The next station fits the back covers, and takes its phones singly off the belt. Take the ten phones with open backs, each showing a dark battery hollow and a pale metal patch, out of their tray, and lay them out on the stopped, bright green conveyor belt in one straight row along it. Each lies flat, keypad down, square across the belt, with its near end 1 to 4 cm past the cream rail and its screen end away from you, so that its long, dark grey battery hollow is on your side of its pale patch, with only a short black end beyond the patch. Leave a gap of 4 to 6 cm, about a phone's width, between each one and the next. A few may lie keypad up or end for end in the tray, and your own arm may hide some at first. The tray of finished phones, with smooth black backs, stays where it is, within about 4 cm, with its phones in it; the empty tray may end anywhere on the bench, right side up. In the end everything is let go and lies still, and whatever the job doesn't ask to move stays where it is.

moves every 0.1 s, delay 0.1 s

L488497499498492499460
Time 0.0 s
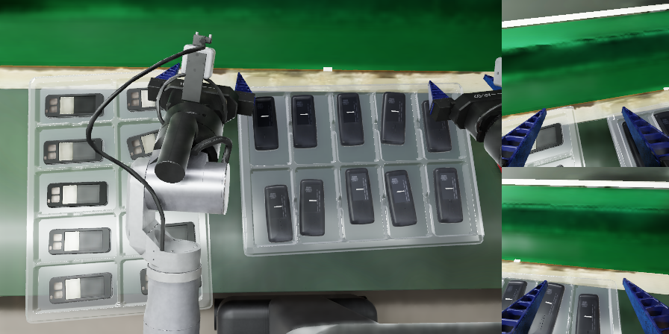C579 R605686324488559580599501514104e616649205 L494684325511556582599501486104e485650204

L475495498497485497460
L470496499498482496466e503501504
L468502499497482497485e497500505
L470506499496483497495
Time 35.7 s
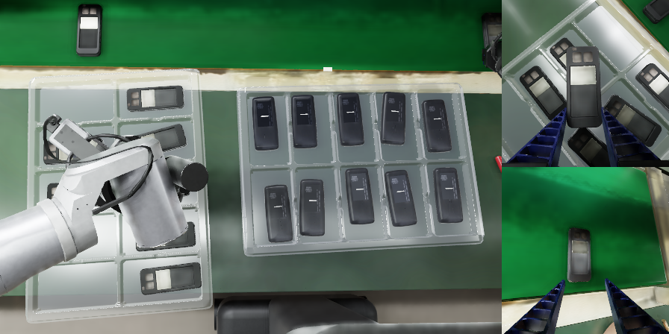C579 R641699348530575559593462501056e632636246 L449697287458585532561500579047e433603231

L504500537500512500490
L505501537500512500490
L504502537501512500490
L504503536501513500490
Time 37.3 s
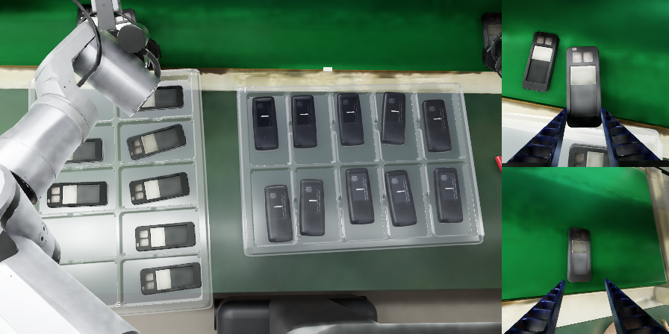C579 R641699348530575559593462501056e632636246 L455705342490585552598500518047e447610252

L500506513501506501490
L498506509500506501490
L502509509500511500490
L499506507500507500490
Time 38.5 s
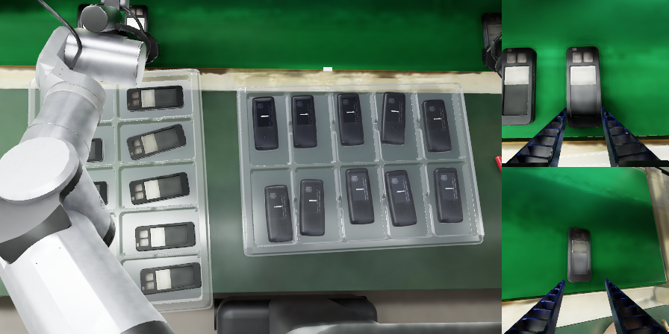C579 R641699348530575559593462501056e632636246 L455714349500585552600500501047e459616259

L501500502
L501499502
L501499501
hold
hold
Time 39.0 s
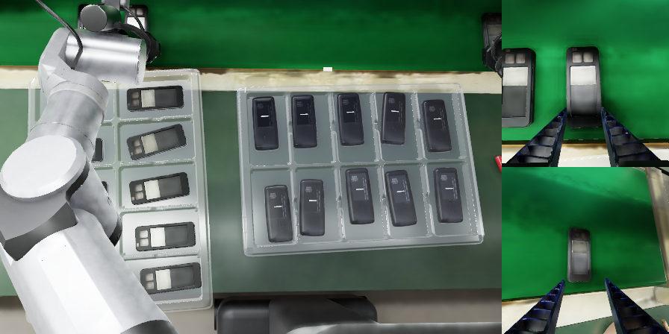C579 R641699348530575559593462501056e632636246 L455714350500585553600500501047e460617259

hold
hold
R486498500501497502518 L499499501501500500514
R472497500502493503518 L500500501501500500511
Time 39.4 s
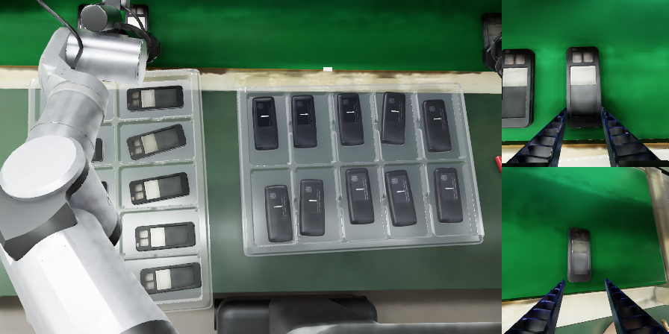C579 R641699348529575559593463502060e632636245 L455714350500585553600500501048e460617259

R464496496502492504510 L500491499500500500507
R463496493502492504500 L501481498
R464496490502492504500 L496479489498495498500
R465497488502492504500 L494483478495490496500
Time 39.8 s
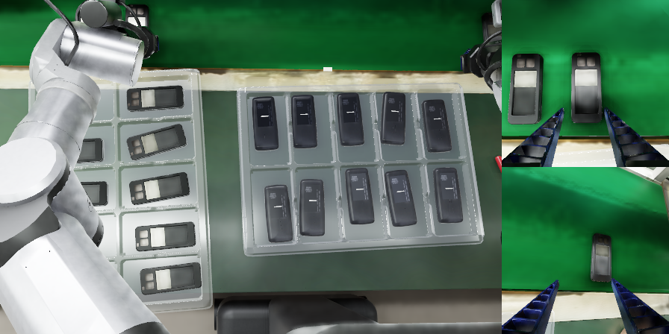C579 R628697346518575564594467511073e632639241 L454709349499585553600499504057e455613257

R465497487502492504500 L490490470494488495500
R465496486502491504500 L490493468495487495500
R465496485501491504500 L489495467495487495500
R467495486502492503500 L489495468495488495500
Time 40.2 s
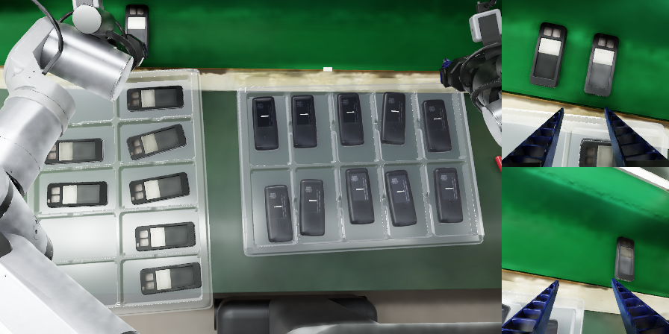C579 R614696340507574567594472521073e632641235 L450704338495589546597493523057e445607251

R468495485502492503500 L489496468495487495500
R466496484502492504500 L488496468495487495500
R466496484502492504500 L489497468495487494500
R467496484502492504500 L488498468495487494500e486493480
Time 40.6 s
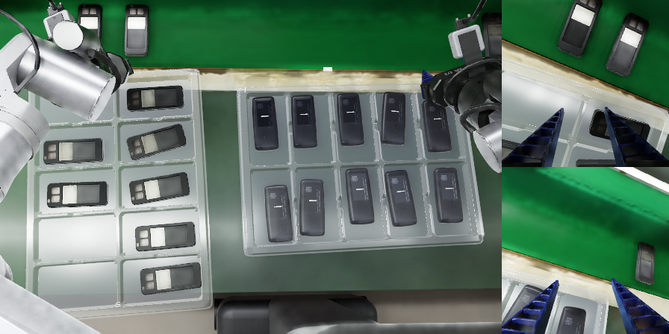C579 R602694334496572569592476531073e633643229 L444703324494592538590488542057e438602244

R467496483502492504500 L488498467495487495500e487493480
R467495483502492504500 L488498467495486495500
R467495483502492504500 L488498468495487495500
R467495483502492504500 L487499468495487495500
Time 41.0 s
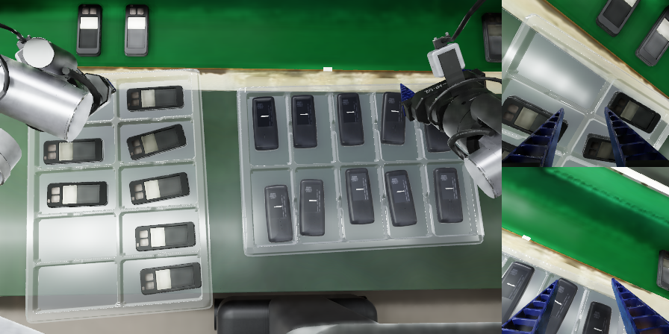C579 R589692327484570570589480540073e633644224 L439702311494595530578486560057e433598237

R467496482502491504500 L487500468495487495500
R467495482502491505500e495504485 L487500468496486495500
R469496481502492504500e494504485 L487500468496486495500
R469495482502493504500 L487500468495487495500
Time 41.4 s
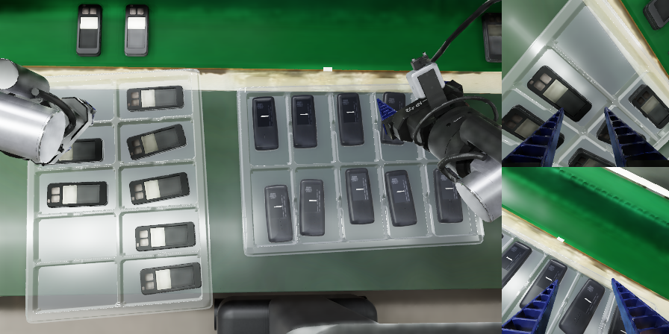C579 R577690320472567569585483550073e632645219 L434702297496597523563485576057e430593231

R468495482502492504500 L487501469495487495500
R468495481502492504500 L487502470495486495500
R469496480502492504500 L489502475495486495500
R468495481502492504500 L490502480495486495500
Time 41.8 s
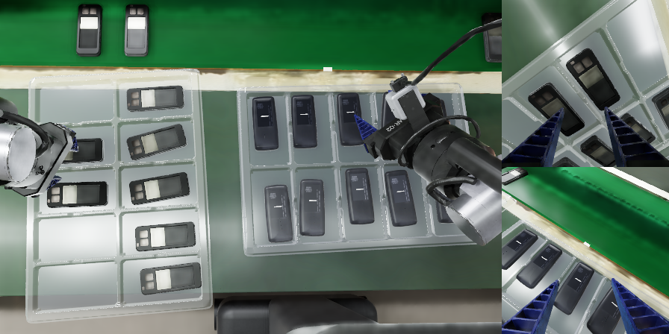C579 R564688312461563567580486559073e631646215 L430702285500599515546487588057e428589226

R469495481502492504500 L492502483495486495500
R469494481502492504500 L492502485495486495500
R481497488501495503500 L495501493498492497500
R483497490501496503500 L497502496498493498500
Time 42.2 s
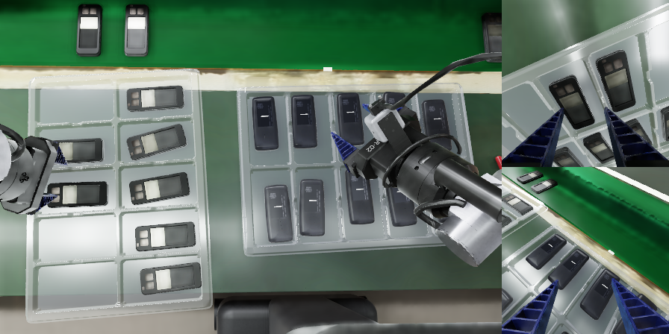C579 R553687304451559564574488567073e631646212 L427703278505599509528490596057e428589225

R482497489502495503500 L499502495497491497500
R481497488501495502500 L498502496497491497500
R485498491501495502500 L499502497497492497500e501509498
R487498493501495502500 L500502497497492497500
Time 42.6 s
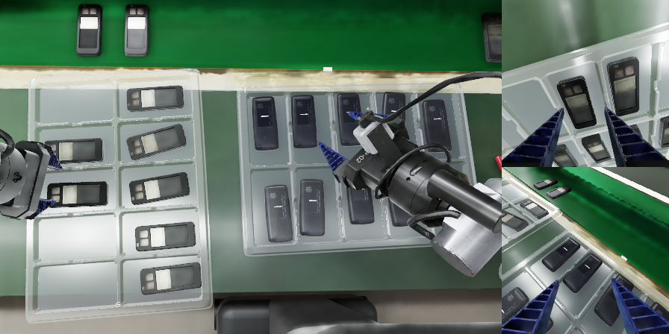C579 R547686300445556562570490571073e631646211 L426704276508600505517494598057e428590225

R490498494501496502500 L499502497498493497500
R491498495501497502500 L499501498499494497500
R495499497 L499501498499496499500
R496500497501497501500 L500502498498496499500
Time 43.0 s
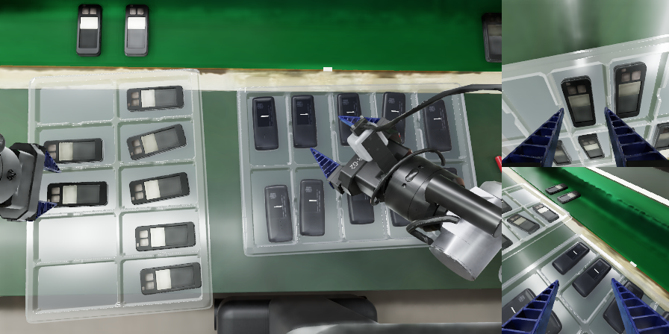C579 R543685298441554560566491574073e632646211 L425704275511599503507496600057e428593224

R494499496501496501500 L501504498498495497500
R493499497501496502500 L500504499498493497500
R492498497502496502500 L499503499498493498500
R496500498 L501501501499495498500
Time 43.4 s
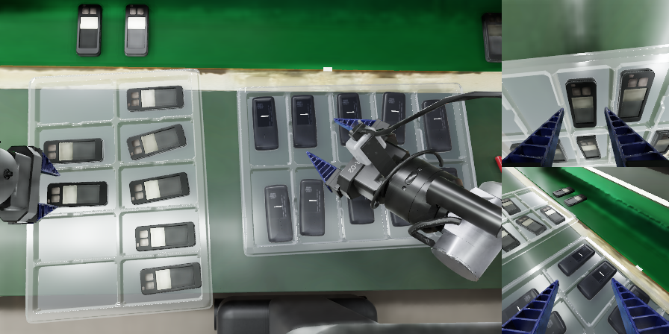C579 R541685296437552557563491577073e633645212 L425705273514599501499499600057e429595225

R498500499
hold
hold
hold
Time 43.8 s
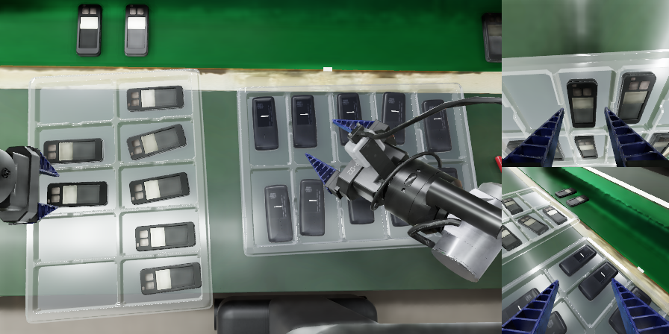C579 R541685296436552557562491578073e634645212 L425705274515599501496500600057e429596225

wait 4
L500505500
L500510500
L500511499
L499510499
L499509499
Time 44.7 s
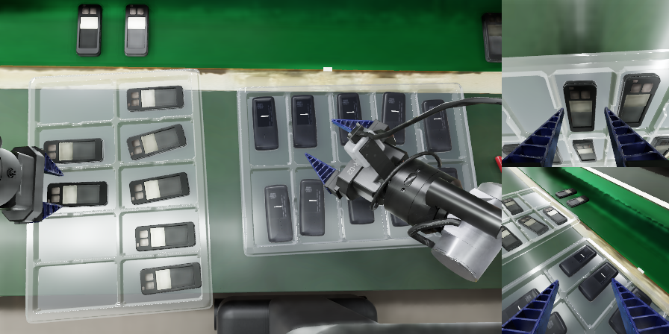C579 R540685296436552557562491578073e634645213 L426709274516599501496499600057e430598226

L498508499
L498508499
L498508499
L499507498
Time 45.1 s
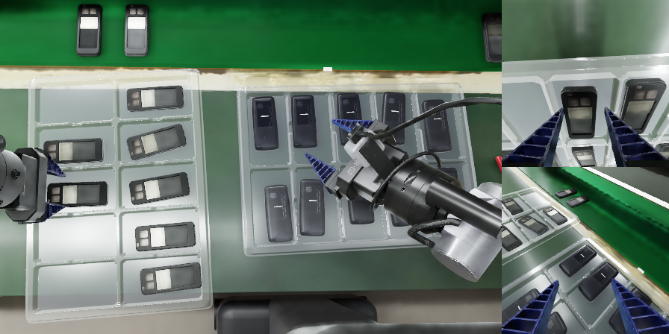C579 R540685296436552557562491578073e634645213 L426712274516599501496499600057e431601226

L499506498
L499505498
L499505498
L499505498
L499505498
L499505498
L499505498
L499505498
L499505498
L499505498
L499505498
L499505498
L499505498
L498499497
L498494497
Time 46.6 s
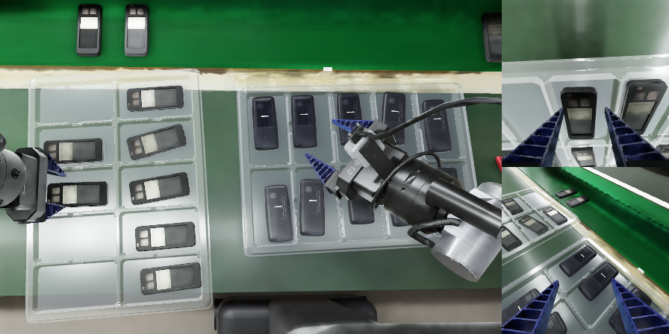C579 R540685296436552557562491578073e634645213 L426712274516599501496500600057e431601227

L498497497
L499502498
L499506498
L499508498
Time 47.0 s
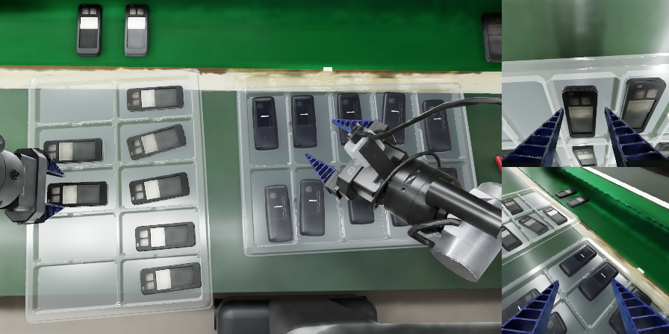C579 R540685296436552557562491578073e634645213 L426711274516599501496499600057e431600226

L498506499
L499503499
L498501498
L499501498
